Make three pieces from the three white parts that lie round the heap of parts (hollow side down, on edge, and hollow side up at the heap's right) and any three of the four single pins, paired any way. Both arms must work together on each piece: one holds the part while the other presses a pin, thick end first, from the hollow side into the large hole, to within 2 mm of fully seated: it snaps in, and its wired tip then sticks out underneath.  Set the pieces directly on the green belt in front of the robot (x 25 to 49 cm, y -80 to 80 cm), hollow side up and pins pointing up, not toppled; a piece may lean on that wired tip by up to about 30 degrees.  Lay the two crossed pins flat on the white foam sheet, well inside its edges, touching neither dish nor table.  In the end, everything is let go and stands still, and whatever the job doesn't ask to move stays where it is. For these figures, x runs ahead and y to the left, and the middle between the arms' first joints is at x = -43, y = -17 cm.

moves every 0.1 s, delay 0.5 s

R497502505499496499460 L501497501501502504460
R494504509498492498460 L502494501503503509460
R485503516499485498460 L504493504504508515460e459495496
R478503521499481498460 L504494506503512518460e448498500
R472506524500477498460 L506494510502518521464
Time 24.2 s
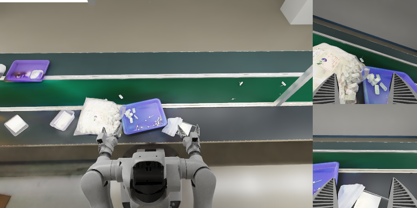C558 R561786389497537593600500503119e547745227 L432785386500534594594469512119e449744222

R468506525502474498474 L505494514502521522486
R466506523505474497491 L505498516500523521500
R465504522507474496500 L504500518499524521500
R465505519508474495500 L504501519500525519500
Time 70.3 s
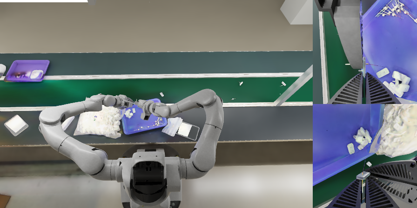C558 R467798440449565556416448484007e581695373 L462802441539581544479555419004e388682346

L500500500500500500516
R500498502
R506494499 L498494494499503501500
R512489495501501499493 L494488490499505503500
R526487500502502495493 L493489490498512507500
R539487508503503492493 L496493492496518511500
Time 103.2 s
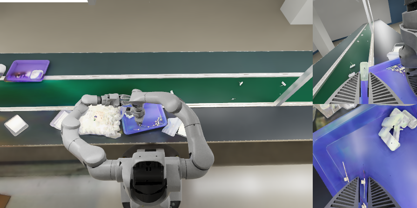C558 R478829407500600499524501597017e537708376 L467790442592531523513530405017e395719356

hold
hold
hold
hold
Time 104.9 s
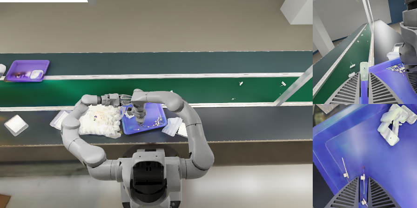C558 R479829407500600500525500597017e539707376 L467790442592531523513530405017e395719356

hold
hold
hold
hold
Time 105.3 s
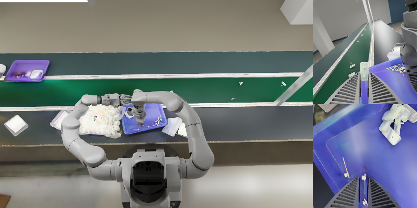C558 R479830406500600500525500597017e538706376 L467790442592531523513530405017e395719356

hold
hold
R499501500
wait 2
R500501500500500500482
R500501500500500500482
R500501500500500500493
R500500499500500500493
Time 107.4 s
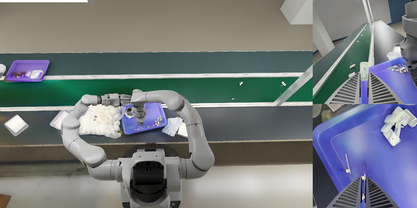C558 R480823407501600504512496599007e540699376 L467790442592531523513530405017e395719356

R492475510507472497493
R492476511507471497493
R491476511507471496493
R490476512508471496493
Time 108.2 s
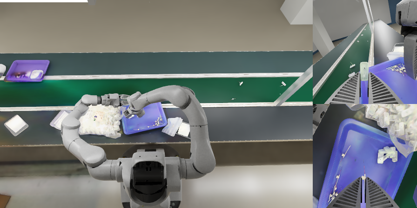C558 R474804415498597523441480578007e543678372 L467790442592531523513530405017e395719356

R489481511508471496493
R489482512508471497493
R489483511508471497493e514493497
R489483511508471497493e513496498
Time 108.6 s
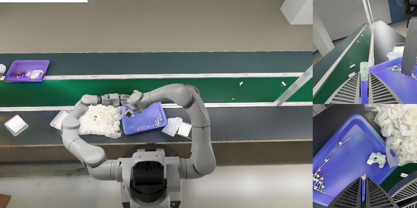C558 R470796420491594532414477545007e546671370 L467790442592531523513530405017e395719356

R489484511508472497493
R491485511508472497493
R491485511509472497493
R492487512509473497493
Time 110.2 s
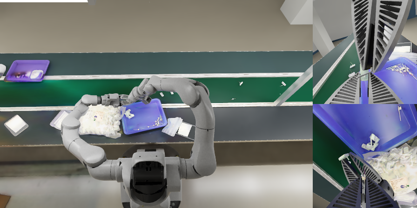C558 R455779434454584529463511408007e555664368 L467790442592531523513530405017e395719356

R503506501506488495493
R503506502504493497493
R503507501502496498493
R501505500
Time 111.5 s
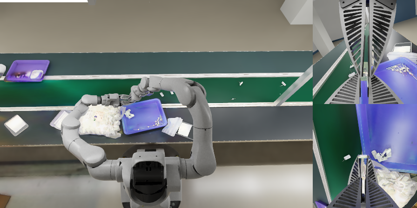C558 R457783437455586524513533407007e553666368 L467790442592531523513530405017e395719356

R506502502
R505503500
R505503500
R505503501
R506503501
R504502500
R504502500
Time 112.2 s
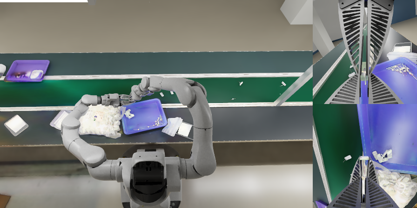C558 R458783438455586524514533407007e554666369 L467790442592531523513530405017e395719356

R505502501
R506503501
R504502500
R504502500
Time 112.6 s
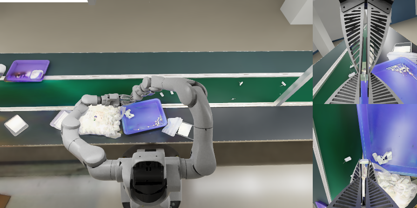C558 R460784439455586524514533407007e555667369 L467790442592531523513530405017e395719356

R505502501
R506503501
R505503501
R505503501
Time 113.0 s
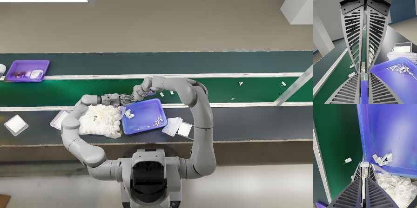C558 R461784439455586524514534407007e556667369 L467790442592531523513530405017e395719356

R505502501
R505502501
R505502500
R504502500
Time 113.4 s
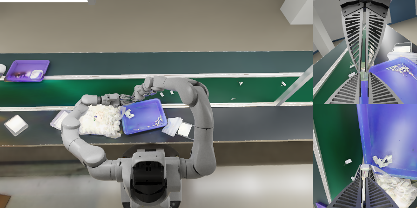C558 R463785440455586524514533407007e557667369 L467790442592531523513530405017e395719356

R504502500
R506503501
R507503501
R508503501
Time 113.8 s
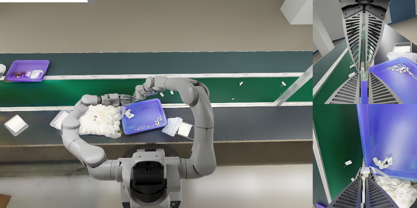C558 R464786441455586524514533407007e557668369 L467790442592531523513530405017e395719356

R506502501
R505502501
R503501501
R502501501
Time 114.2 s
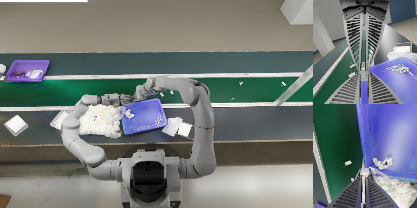C558 R465786441455586524514533407007e558668369 L467790442592531523513530405017e395719356

R502501500
R502501500
R502501501
R502501501
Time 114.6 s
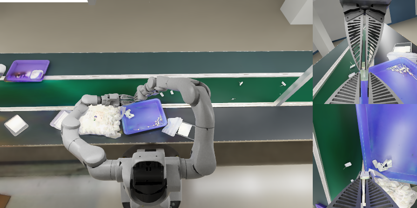C558 R467787441455586524514533407007e559668369 L467790442592531523513530406017e395719356

R502501500
hold
R502500501500501502493 L499500500499500503490
R502500501499501505493 L499500500498500505490
R501499502498501509493 L497498501498501509490
R501498502497502511493 L497498501498501511490
R502497502497503513493 L496496501497502513490
R501497502497503514494 L496496501497502514490
R501499500497502515500 L500491503498502514490
R501499501497502516500 L500491504498502514490
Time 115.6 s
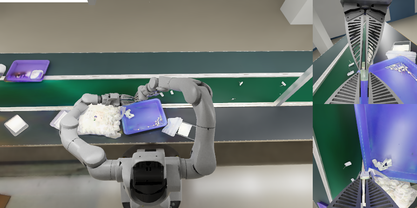C558 R467787441449583522511532406006e564670370 L467791441590538521511528405017e394714356

R501499501496503516500 L500490504498502514490
R500500500500500500500 L500500500500500500490
R500500500500500500500 L500500500500500500490
R499497500 L498502499
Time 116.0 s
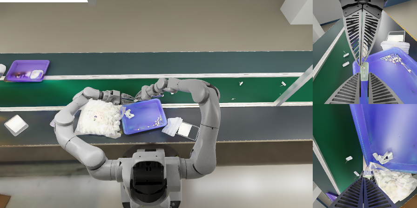C558 R468786441436574520503529404000e573676371 L466792441581556516503523403017e392703355

L502496501
R499498500 L502499500
R498499500 L501499499
R498499500
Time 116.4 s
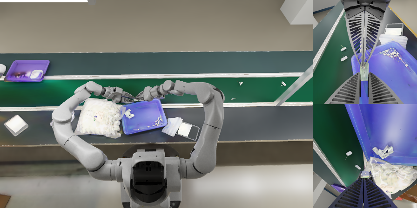C558 R467786441430568520499527404000e579681371 L465792441576563514501521402017e392697355

hold
hold
hold
R499499499500499503517 L500500499496496499490
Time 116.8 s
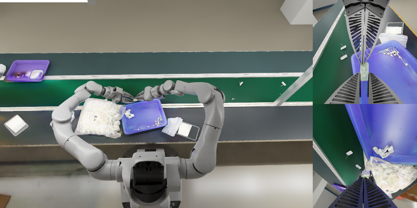C558 R468786441428567520498526403000e580682371 L465791442575564514500521402017e392697355

R499499499500499505517 L500501498493492498490
R501500500500499505514 L501499498490488497490
R502501500500500504500 L501498498488485497490
R501502500 L500498499488486497490
R501503501 L500498499490488498490
R499503501 L500499500493491498490
R498503501 L500498500496494499490
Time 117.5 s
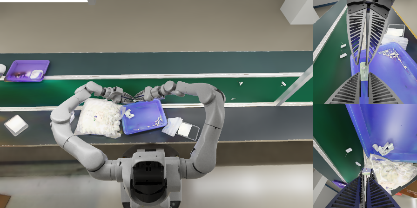C558 R467785441425564519498526403014e581684371 L465792440575564515507514401017e391696354

R498503502 L500499501498497499490
R498503503 L500498502
R498502503 L500499502
R498502502 L502499501
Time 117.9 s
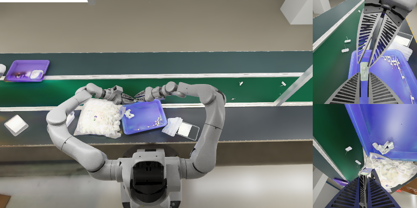C558 R467786441423562518498526403015e582686371 L465792439575564519526497404017e388693351

R499501502 L502499501
hold
hold
hold
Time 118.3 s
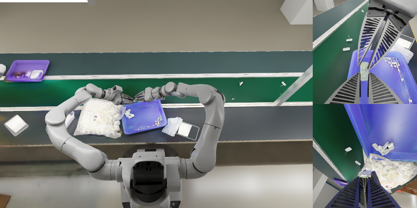C558 R466787441424562518498526403015e581687371 L465792440575564519529495404017e388693350

hold
R499500501
R498501501
R498501500
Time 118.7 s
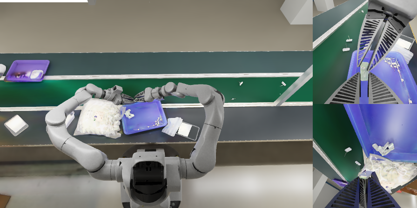C558 R466787441424562518497526403015e581687372 L465791440575563519529495404017e388693350

R499501500
R500501500500500500484
R500501500500500500484
R500500501500500500495
R501500501500500500495
R501500500500500500495
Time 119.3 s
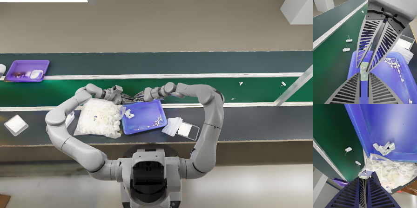C558 R465787441424562519497526403015e581688372 L465791440575563519529495404017e388693350

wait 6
R500500500500500500514
R500500500500500500508
R501500500500500500506
R501501500
R500501500
hold
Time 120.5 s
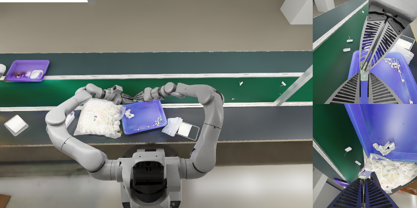C558 R465787441423562518498526403006e581688372 L465791440575563520529495404017e388693350

hold
R500502499
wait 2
R501501500500500500487
R501501500500500500487
R501500500500500500493
R501500500500500500493
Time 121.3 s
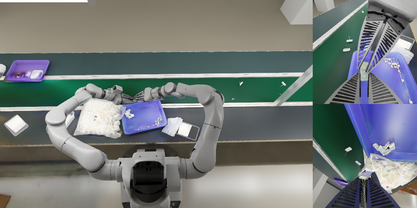C558 R465788441423561518497526403012e581688372 L465791440575563520529495404017e388693350

R501500500500500500493
hold
hold
hold
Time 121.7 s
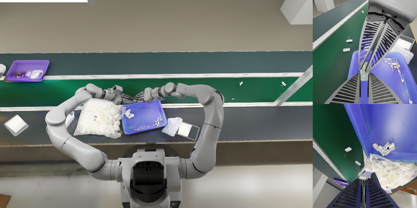C558 R465788441423562518498526403007e581688372 L465792440575563519529495404017e388693350

hold
hold
hold
R499500500
hold
R498499500
R498499499
R497498499
R497498499
R497498500
R498498500
R498498500
R498498500
R498498500
R498498500
R498498500
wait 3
R498497499
R497495498
R493492497
R491490497
R488487495
R489487495
R491490496
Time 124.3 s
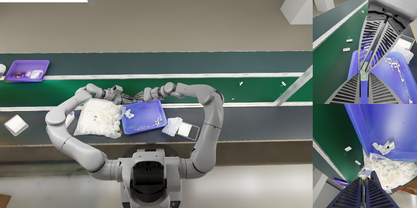C558 R464787441423561518498526403007e580687372 L465791440575563520529495404017e388693350

R494492498
R497496500
hold
hold
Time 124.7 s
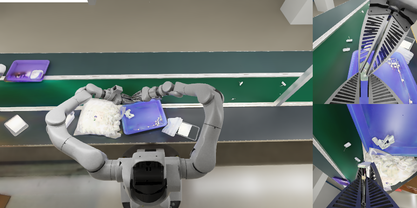C558 R460782439423561518498526403007e579684372 L465791440575563519529495404017e388693350

hold
R502502501
R503503501499501499493
R503504501
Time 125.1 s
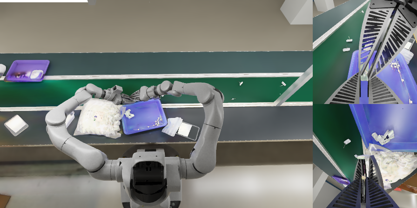C558 R459780438423561518498526403007e578682371 L465791440575563519529495404017e388693350

R504504501
R504504502
R505506501
R504506500
R504506500
R505506500
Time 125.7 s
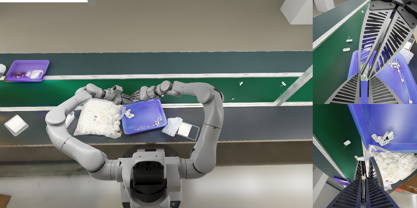C558 R459781439424562519497525403007e578683371 L465791440575563519529495404017e388693350

R506507500
R504505500
R504506500
R505506500
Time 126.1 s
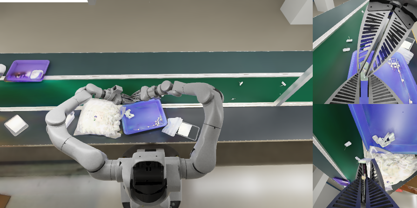C558 R460782440424562519497525403007e578683372 L465791440575563519529495404017e388693350

R505507500
R505507500
R506507499
R505506499
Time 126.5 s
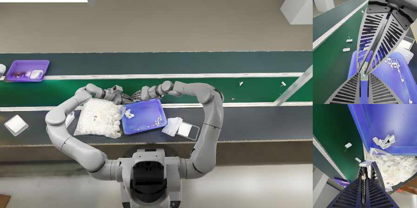C558 R461783440424562519497525403007e579684372 L465791440575563519529495404017e388693350

R504506499
R505507499
R504506499
R504506499
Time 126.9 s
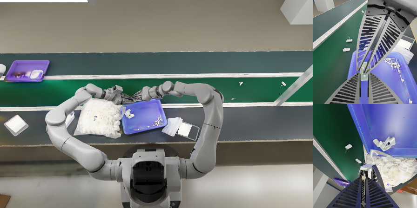C558 R463785441424562519497525403007e579685372 L465791440575563519529495404017e388693350

R505507500
R506507500
R505506499
R506506500
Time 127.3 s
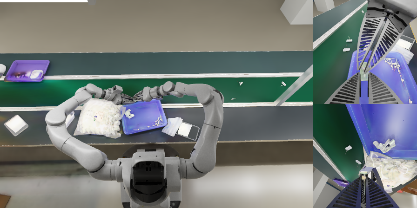C558 R464786441424562519497525403007e580686372 L465791440575563520529495404017e388693350

R505505500
R504504500
R502503500
R502503500
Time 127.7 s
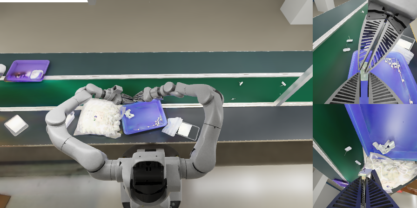C558 R465787441424562518497525403007e580687372 L465791440575563520529495404017e388693350

R502502500
R502502499
R502502500
R501502500
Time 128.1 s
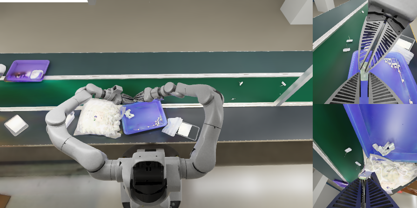C558 R465788441424562519497525403007e580687372 L465791440575563520529495404017e388693350

R501502500
R501502500
R501502500
R501501500 L500500500500500500521
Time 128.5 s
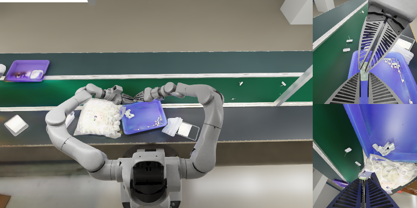C558 R465788441424562518497525403007e580688372 L465791440575563520529495404017e388693350

R500500500 L500500500500500500521
L500500500500500500519
hold
R507495500 L495494499
R515491499 L490489497
R530490503500504501493 L483481496
R540490509501507501493 L479475496
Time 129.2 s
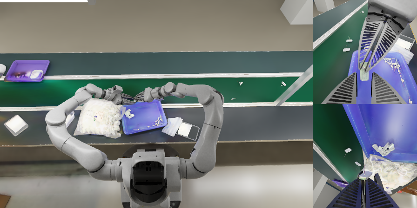C558 R466788441424562518497525403007e581688372 L465791440575563520529495404035e388693350

R550495519501511501493 L480473498
R554498525502513502493e532507481 L483476498
R555504528501514502493e531515482 L487482498
R556511529500515502493 L490487499
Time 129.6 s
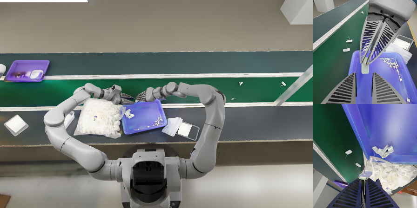C558 R473787442425563520495524403007e585686370 L462788438575563519528495404036e386691347

R555515531500516501493 L495493500
R555517531501516501493 L498497500
R553518532501516501493e516523490
R553519532500516501493e514526491
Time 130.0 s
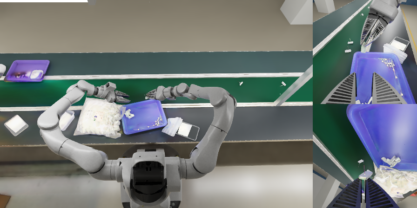C558 R491787450428562531481526405007e594686365 L456779437575563519529495404036e383688343

R555524530500516501493
R554524531500516501493
R550524531500516501493
R549524531500515501493
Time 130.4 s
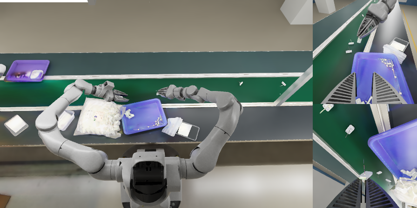C558 R515793465436560549459527413007e602694360 L454776437575563520529495404036e383687341

R549529529500515501493
R548532529500515501493
R542533525500513501493
R537533522500511500493
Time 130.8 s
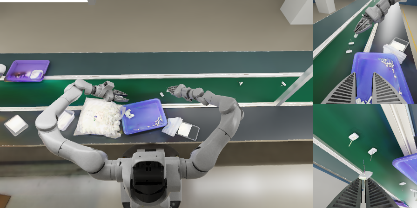C558 R536802479448559562440527424007e605703358 L454776437575563520529495404036e382687341

R525532515500507500493
R516531509500505500493e489535500
R507524503
R506523497
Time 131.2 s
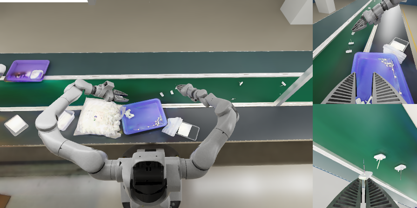C558 R554811491460558571427526437007e603712360 L454777437575563520529495404036e382687341

R500512498
R496503500
R496498501
R496497501
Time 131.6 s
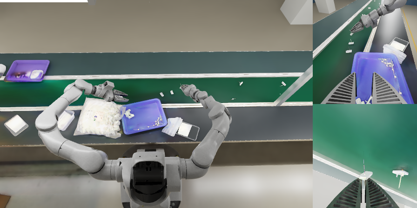C558 R565823498468558575420527446007e599725361 L454777437575563520529495404036e382687341

R496497501
R496497501
R497498501
R498498501
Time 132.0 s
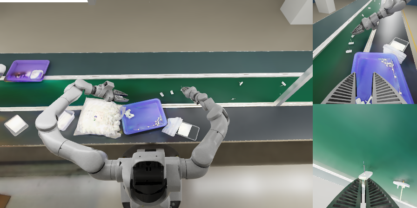C558 R566826497469559575421527445007e598728360 L454777437575563520529495404036e382687341

hold
hold
hold
R499501501
R500503501
